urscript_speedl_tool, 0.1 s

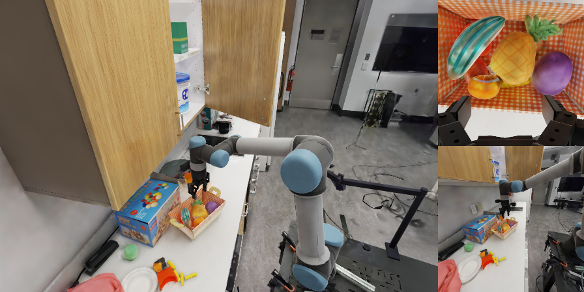R -97 763 861, 0 100 -5, 59 4 81, 70. Camera 1168, 0 49 87, 100 0 0

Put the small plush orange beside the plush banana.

speedl(in_tool([-0.074, -0.105, 0.217, -0.05, -0.15, 0.15]), a=5)
rq_move(46)
